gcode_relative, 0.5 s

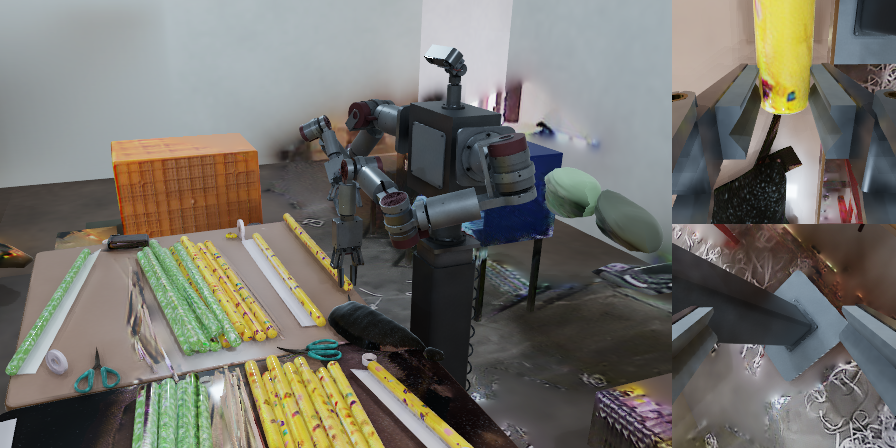R 159 -312 127, -6 61 -79, 70 -54 -46, 69. L 316 69 40, 0 1 -100, -100 0 0, 27. Camera 936 1678 855, -32 -88 -34, -94 34 0

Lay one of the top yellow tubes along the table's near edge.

T1 G91 G1 X0.0 Y0.0 Z0.0 A0.0 B0.0 C0.0 S69.9
T2 G91 G1 X0.5 Y-1.0 Z-12.1 A-0.2 B0.1 C-0.6 S38.4
